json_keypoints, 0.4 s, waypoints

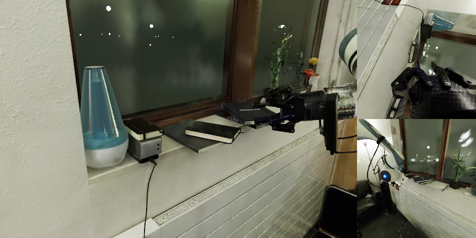R 654 102 87, 82 52 -23, 9 29 95, 44. Camera 317 683 278, 72 -62 -31, -65 -76 0
{"arm": {"points": [555.7, 40.3, 114.5, 651.7, 93.1, 56.1, 657.2, 111.7, 117.3]}}

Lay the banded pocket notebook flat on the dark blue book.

{"arm": {"points": [554.1, 54.1, 23.3, 665.7, 97.3, -9.5, 666.2, 97.6, 54.1]}}
